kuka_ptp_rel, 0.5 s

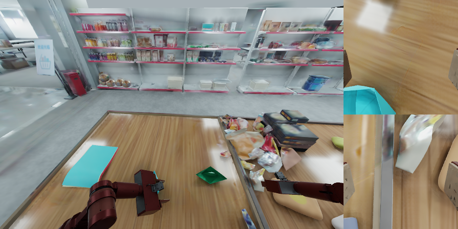R joints 132 -65 -74 -112 23 108 -3, 505 -483 176, 46 -7 -88, -9 -100 4, 65. L joints 38 96 -41 -101 -27 82 16, 485 32 180, 26 -61 -75, -95 -29 -9, 70. Base. Head 0 36. Camera 265 2 773, 80 -2 -59, -2 -100 0

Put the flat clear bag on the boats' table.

R: GRIP(65.0)
L: GRIP(68.5)
SET_base({forward 25.2, left 2.4, turn_left 0.28})
